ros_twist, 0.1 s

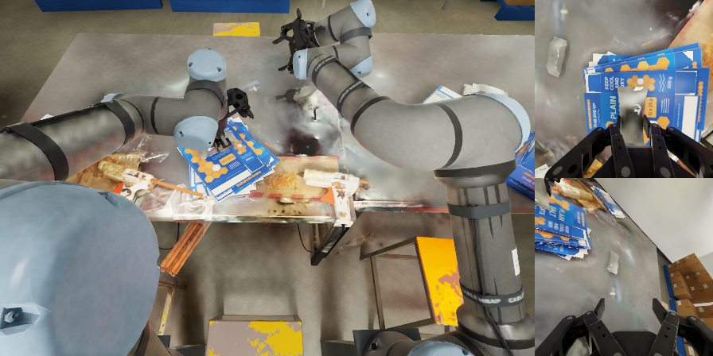R 899 -62 181, 28 74 -61, 77 21 61, 88. L 584 134 107, 15 11 -98, -81 -55 -19, 43. Camera 77 -4 744, 51 -2 -86, -2 -100 1

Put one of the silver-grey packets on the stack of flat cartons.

right_twist: {linear: {x: 0.000, y: 0.000, z: 0.000}, angular: {x: 0.00, y: 0.00, z: 0.00}}
right_gripper: {position: 0.088}
left_twist: {linear: {x: -0.003, y: -0.002, z: -0.032}, angular: {x: 0.00, y: 0.00, z: 0.00}}
left_gripper: {position: 0.003}
